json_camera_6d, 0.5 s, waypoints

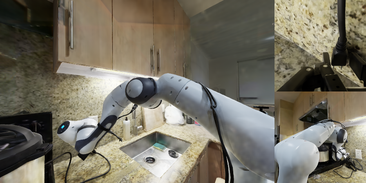R -326 433 715, 13 74 66, -52 62 -59, 30. Camera 441, -1 -100 2
{"arm": {"position": [-0.326, 0.433, 0.715], "rotation": [0.846, 0.262, -0.464, -0.515, 0.622, -0.590], "gripper": 0.030}}

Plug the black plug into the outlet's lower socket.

{"arm": {"position": [-0.325, 0.434, 0.714], "rotation": [0.844, 0.267, -0.465, -0.522, 0.612, -0.594], "gripper": 0.030}}
